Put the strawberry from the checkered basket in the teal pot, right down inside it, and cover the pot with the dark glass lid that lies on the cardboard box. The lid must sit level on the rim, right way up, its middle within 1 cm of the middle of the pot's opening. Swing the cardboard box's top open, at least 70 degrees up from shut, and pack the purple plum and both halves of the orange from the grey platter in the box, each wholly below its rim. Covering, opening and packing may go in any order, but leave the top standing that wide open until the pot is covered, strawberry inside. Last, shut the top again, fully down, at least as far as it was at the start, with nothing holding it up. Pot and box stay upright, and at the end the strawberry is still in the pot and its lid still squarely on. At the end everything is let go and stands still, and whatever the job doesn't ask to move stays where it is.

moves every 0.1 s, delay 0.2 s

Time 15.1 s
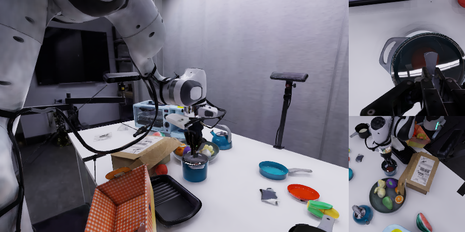C515 R518593428500600501453499588021e454464349

R501501500500500500509
hold
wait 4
R499490500
R498480499
R480469494508493509514
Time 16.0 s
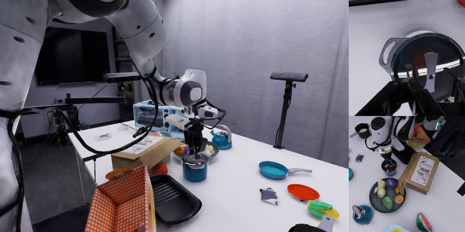C515 R519591428500600501453499588040e452462346

R463466490517487518514
R454469484522485524526
R451473484522484523517
R452482491522483524522
R460490490522484523516
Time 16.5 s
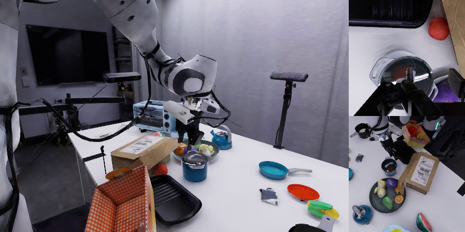C515 R502577423469592524441461571060e449457338

R466496490522484523514
R466498492522484523507
R469498494519486520510
R475499495515489516500
R487499498508494508500
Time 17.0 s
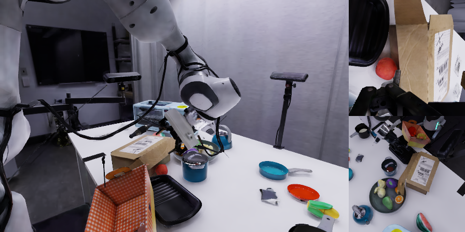C515 R482574418428558539451418531083e454459335

R495498500502498502500
R500497502
R499498500
hold
hold
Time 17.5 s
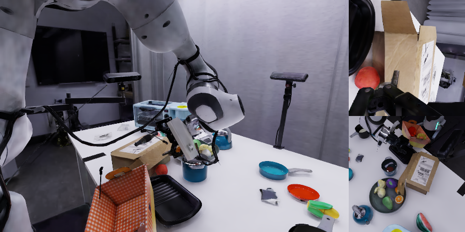C515 R479574418423550539455413522088e460463335

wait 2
R497512501
R495524502
R492541505
R492547507
R487537510
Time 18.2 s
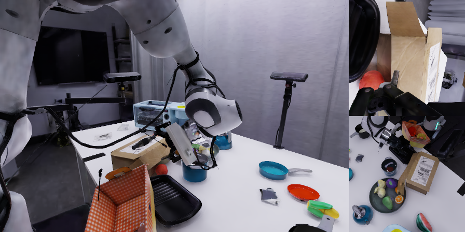C515 R477585419423550539455414523088e463465337

R482523513
R482501513
R484491511
R495474504
R502465499
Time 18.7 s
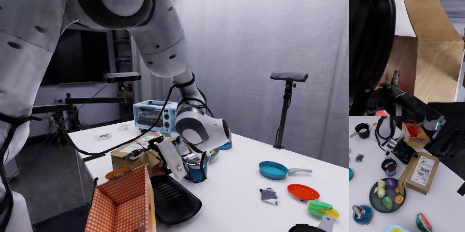C515 R469592424422550538455413522088e465468340

R502451498
R498445500
R488442503505497497500
R482443504509494494500
R474448505513491492500
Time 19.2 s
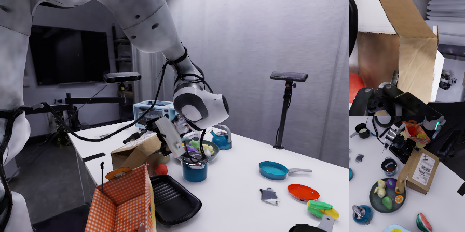C515 R469568424423551538453414519088e451459335

R470450507516489490500
R463456511517488489500
R459460513516488489500
R453469517516488489500
R452474520517488490500
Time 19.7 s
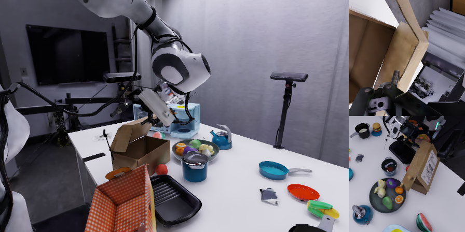C515 R452543429425555537436424485088e428450330

R449484522517487489500
R448491523516487489500
R449500524515487490500
R452506523515488490500
R465509518512491493500
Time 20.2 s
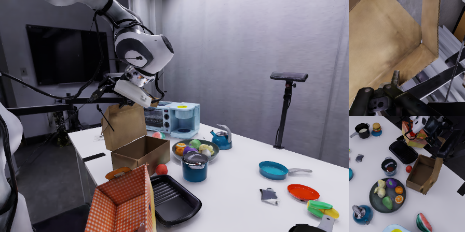C515 R426536441428560535432448449088e412449327

R475508513508494495500
R490503506504497498500
R497500503
hold
hold
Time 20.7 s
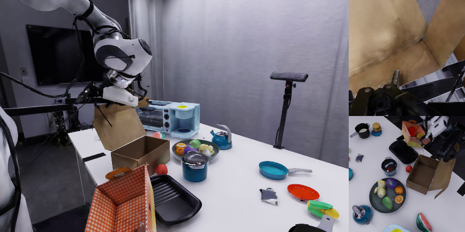C515 R415539446430562535433461437088e409449326

hold
hold
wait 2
R510496496
R519492490
R536494487499496497500
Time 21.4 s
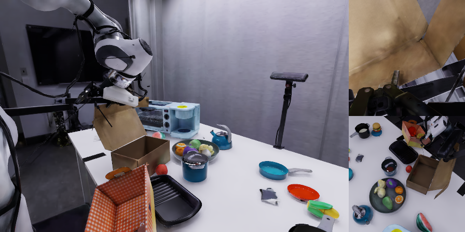C515 R415538446430561536434461437088e411449327

R545498488497493494500
R552514502494486488500
R555528511492480483500
R555535519490478480500
R556532519490479480500
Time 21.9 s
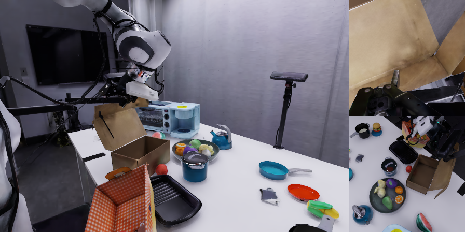C515 R439543443435574518441467427088e423451334

R556530517491479480500
R555530517491479481500
R556531517491480481500
R556530517491481481500
R556529518492483483500
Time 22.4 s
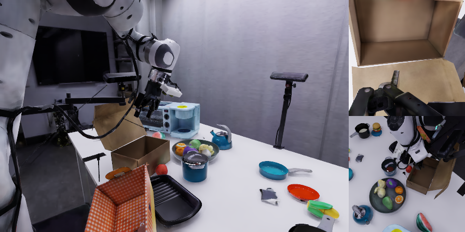C515 R467561451465592485462471412088e450465353

R556529518493484485500
R558529518494484486500
R557529517494484485500
R552527517494485486500
R549525517494486487500
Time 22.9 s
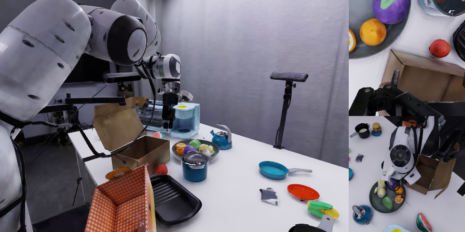C515 R497578459499594467482468407088e457485371

R538517513496490490500
R527511510497494493500
R512501504499497497500
R505497502
R500497500
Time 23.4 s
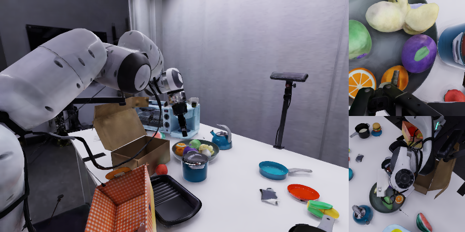C515 R513587465518591462492463408088e457500381

R500498500
hold
R500498501
R500498500
hold
hold
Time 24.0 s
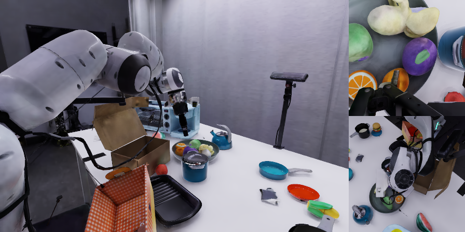C515 R513586465519591462492463407088e457500381

hold
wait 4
R503513497501498502500
R506525494502497504500
R510537490503496505500
R510538489502496505500
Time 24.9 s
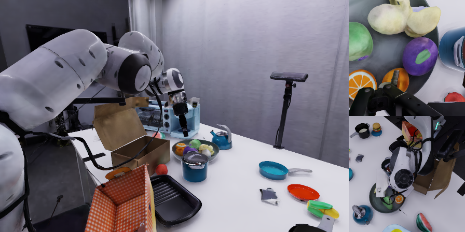C515 R514591463517591463495464407088e459500380

R505533491501498503500
R503528493
R503519495501500500460
R503516495501500500460
R502508497500500500460
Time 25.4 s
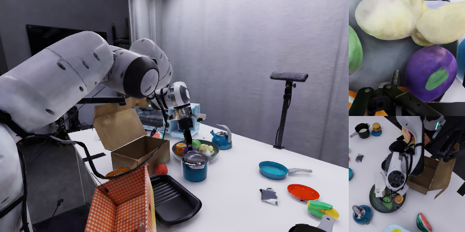C515 R517607458514593466499466406085e464502378

R501503499500500500460
R500500502500500500460
R500501501500500500460
R500501501500500500460
R500501501500500500460
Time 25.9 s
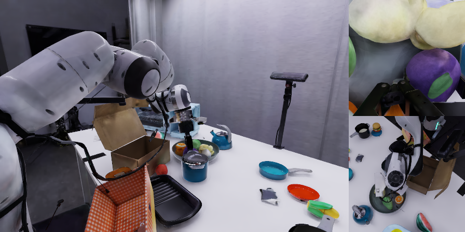C515 R518608458514593466499466406061e464502377

hold
R499492504
R497483507
R494467511
R491458512
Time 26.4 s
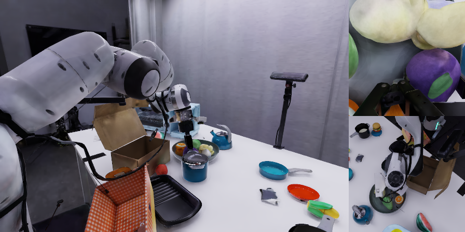C515 R518606459515593466499466406061e463501377

R481450508504505503490
R472449504508511505490
R460457492512516507490
R451469485515519508490
R442489479515519508490
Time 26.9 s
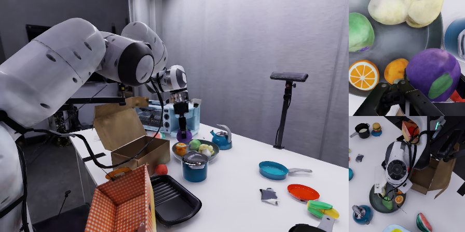C515 R507582464505597475487476404061e459488371

R440496476515518508490
R439501477514517507490
R440501477514517506490
R445501478510513505490
R449501479507509504490
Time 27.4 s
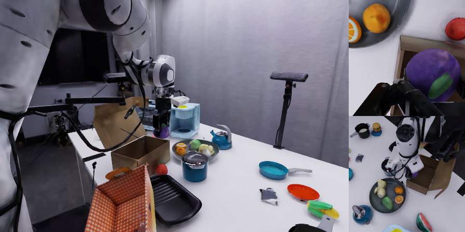C515 R476578455488599502457497410061e450464352

R463501486505506502490
R475501489504504501490
R490501493
R498500496
R502500499
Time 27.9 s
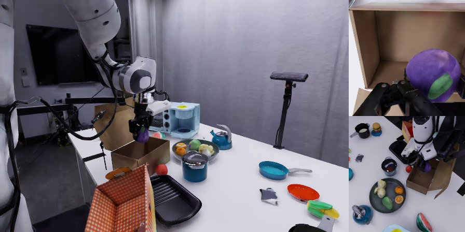C515 R459579449485598512448503415061e438455344

hold
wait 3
R497516501
R494531503
R493549506
R494554507
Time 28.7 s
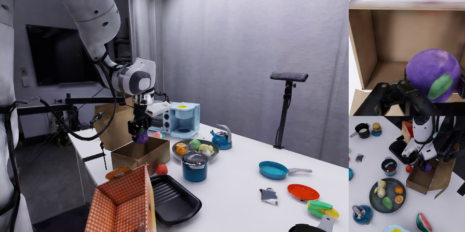C515 R457587449484598512448502415061e442458347

R495546507
R496537507
R499524505500500499523
R499519503500500499523
R500510502500500499523
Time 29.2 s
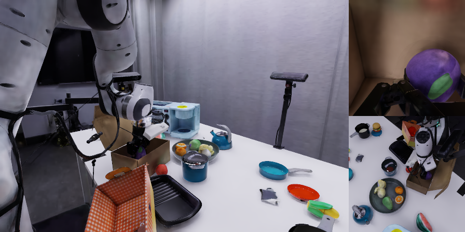C515 R454606452484598512448502414061e451466356

R500503502500500499516
R501498501500500500507
hold
hold
hold
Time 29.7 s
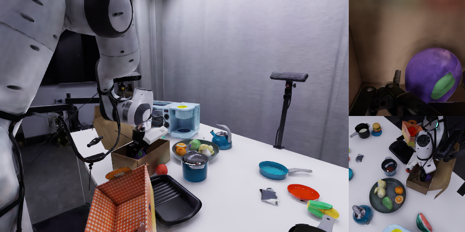C515 R454609452484598512448502415084e452468358

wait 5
R502489498
R504479497
R506459494
R507449493
R514448495501495498500
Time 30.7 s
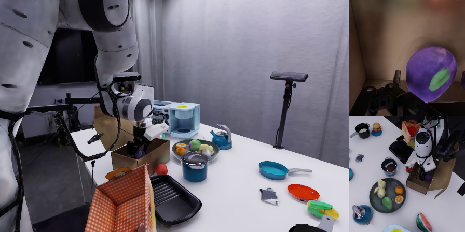C515 R456600451484598512448502415084e449464354

R521454498501491496500
R530475506503481493500
R535489511505473490500
R540501515506470488500
R542503516506470488500
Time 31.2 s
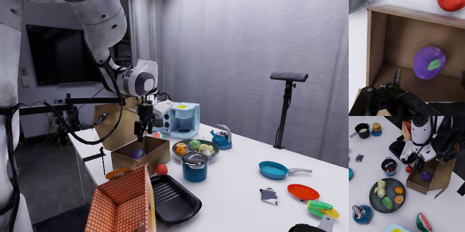C515 R470581453493599514480513403084e445458345

R545504518506471488500
R547507518506471488500
R547511518506471488500
R547512519505472489500
R537510515504479492500
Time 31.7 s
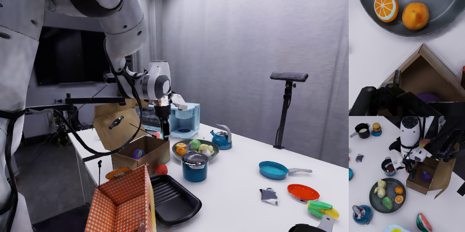C515 R491583460504597523532520407084e454464347

R527508512503485494500
R511503506502493497500
R503501503
hold
hold
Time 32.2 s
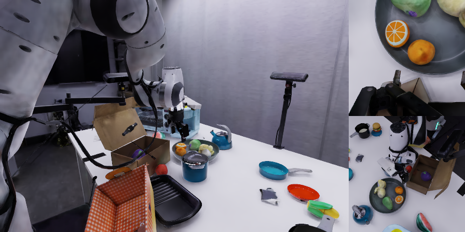C515 R503586464507596528554520418084e464471350

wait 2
R501514506
R503527511
R506539516
R508540517501500499500
R507533514
R504528512
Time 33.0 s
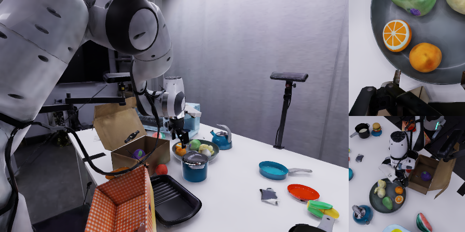C515 R504600469506596529554521418084e468478355

R504520508500500499460
R504516506500500499460
R502509504500500499460
R501503502501500499460
R502499501501500500460
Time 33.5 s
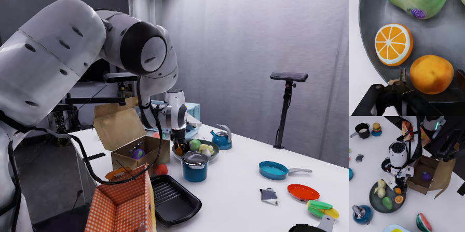C515 R505611472507596529554520418061e471486361

R501499499500500500460
R500500499500500500460
R499500500500500500460
R500499500500500500460
hold
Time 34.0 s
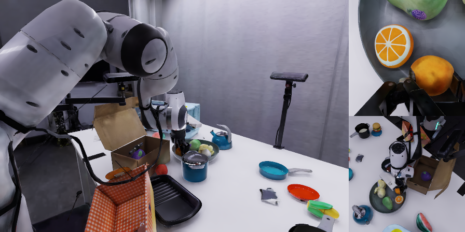C515 R505611473507595529554521419049e471486360

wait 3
R500491497
R499481494
R497465488
R494456485
R489451483499508501490
R485450482498517503490
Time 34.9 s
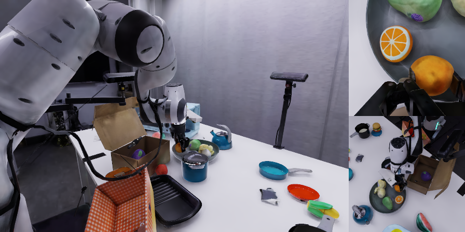C515 R505598469508595529554521418049e466478356

R477456484497525503490
R473461484497530504490
R471477486497532504490
R471488486497532504490
R470499487497532504490
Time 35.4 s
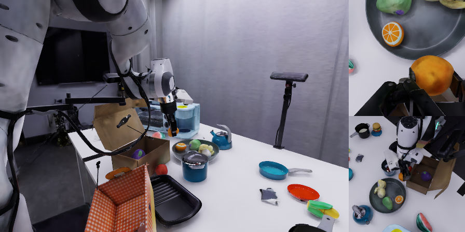C515 R493576461513597520510519402049e451463349

R468501486497532504490
R465505485497529503490
R464508484498525503490
R471511488499517502490
R479511490499511501490
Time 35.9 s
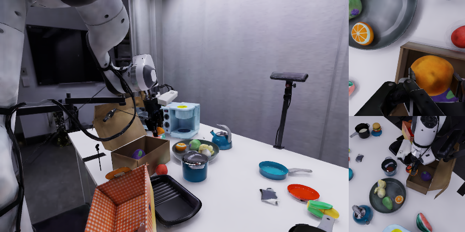C515 R476578453514599507456512411049e441458348

R492505497500505501490
R498502499
R503499502
R500500501
R499500502
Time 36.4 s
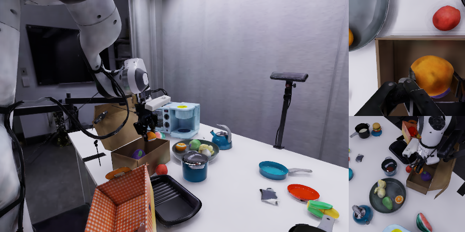C515 R471581451513599505447511416048e438457348

hold
hold
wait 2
R503515502
R506531504
R509549506
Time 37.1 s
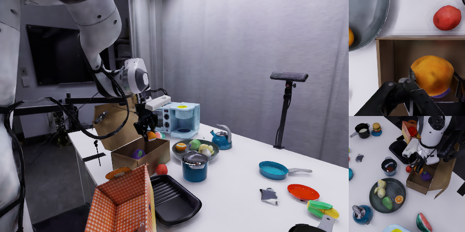C515 R471582451512599505447511416048e440459350

R510555507
R508545505
R506536504
R505523502500500498518
R503519502500500499518
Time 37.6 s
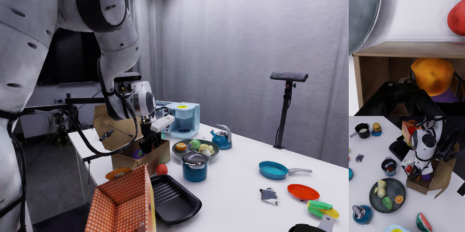C515 R474606453512599505447510416048e449468359

R502510502500500499517
R502502501500500500511
R501498500
hold
hold
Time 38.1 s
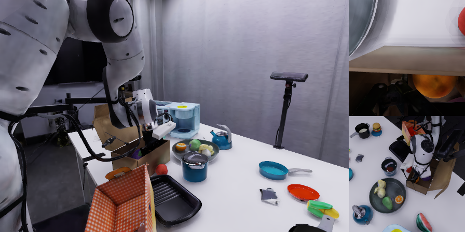C515 R475611454513599505448511415066e451470362

hold
R498488499
R497477499
R494457497
R492447495
R502445504501498502505
R514449514502497504505
